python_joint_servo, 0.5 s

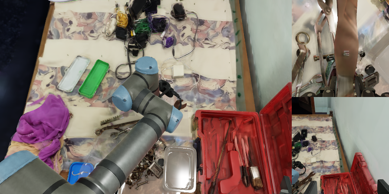R joints 68 -132 79 -91 -83 -12, 270 -235 730, 80 -20 -57, -17 -98 10, 88. L joints 58 -56 77 -97 -105 15, 577 14 122, -31 -12 -94, -67 -68 31, 31. Camera 203 22 1160, 43 2 -90, 5 -100 0
right.servo_j([1.191, -2.311, 1.384, -1.580, -1.448, -0.209])
right.gripper.move(0.088)
left.servo_j([1.006, -0.984, 1.340, -1.699, -1.824, 0.265])
left.gripper.move(0.031)

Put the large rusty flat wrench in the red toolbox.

left.servo_j([0.742, -1.025, 1.414, -1.895, -1.755, -0.348])
left.gripper.move(0.000)
